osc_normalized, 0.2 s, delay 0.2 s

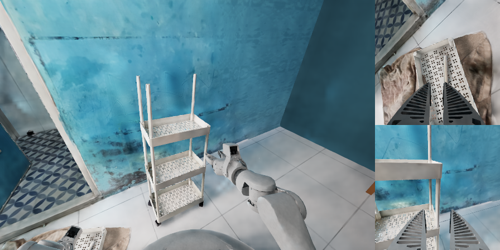R 591 -100 487, 89 22 -39, 21 -98 -5, 59. L 304 534 177, 29 34 -89, -11 -92 -38, 29. Base. Camera 39 26 989, 86 -1 -52, -2 -100 -2

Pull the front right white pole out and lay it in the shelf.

[0.000, 0.000, 0.000, 0.000, 0.000, 0.000, 0.00, 0.000, 0.000, 0.000, 0.000, 0.000, 0.000, 0.50, 0.000, 0.000, 0.000]
